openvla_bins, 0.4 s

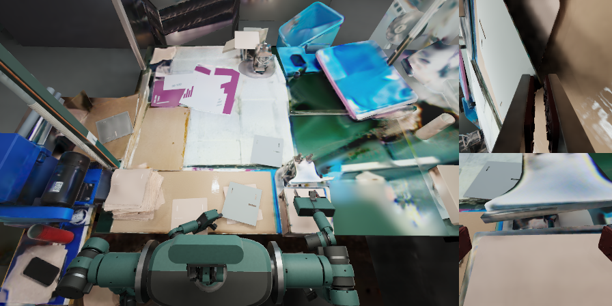R 364 190 1019, -1 -42 91, 100 3 3, 86. L -53 335 1129, 68 -5 73, -54 65 54, 5. Camera 1186, 2 -46 -89

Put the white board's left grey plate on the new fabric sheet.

128 128 128 128 128 128 255 129 128 130 125 124 129 0
